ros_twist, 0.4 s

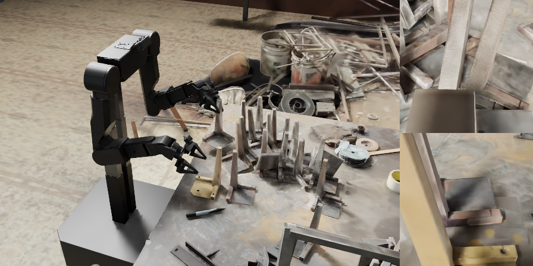R 444 -226 131, 93 1 -37, 0 -100 -2, 99. L 413 135 183, 82 -40 -41, -43 -90 2, 22. Camera 923 -1520 1234, -29 77 -56, 94 35 0

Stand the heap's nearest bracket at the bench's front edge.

right_twist: {linear: {x: 0.000, y: 0.000, z: 0.000}, angular: {x: 0.00, y: 0.00, z: 0.00}}
right_gripper: {position: 0.099}
left_twist: {linear: {x: -0.086, y: 0.203, z: -0.007}, angular: {x: 0.04, y: -0.01, z: 0.72}}
left_gripper: {position: 0.000}
